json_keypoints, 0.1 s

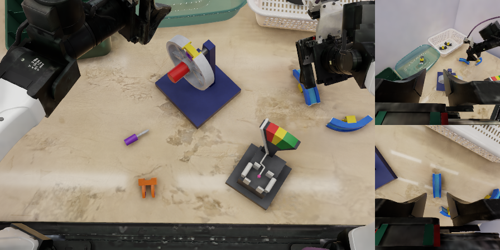R 391 -271 83, 49 16 -86, 31 -95 0, 60. L 409 64 314, 72 -67 -18, -69 -73 -5, 48. Camera -2 -2 848, 33 1 -94, 1 -100 -1
{"right": {"points": [331.8, -289.8, 185.6, 378.7, -232.7, 83.0, 403.0, -308.6, 82.8]}, "left": {"points": [323.0, 144.1, 335.7, 386.0, 39.0, 312.3, 432.7, 88.3, 315.5]}}

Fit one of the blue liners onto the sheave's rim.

{"right": {"points": [332.0, -290.1, 185.7, 379.2, -233.4, 83.0, 403.7, -309.3, 83.4]}, "left": {"points": [281.3, 150.0, 324.3, 343.8, 42.6, 312.3, 391.3, 91.7, 316.1]}}
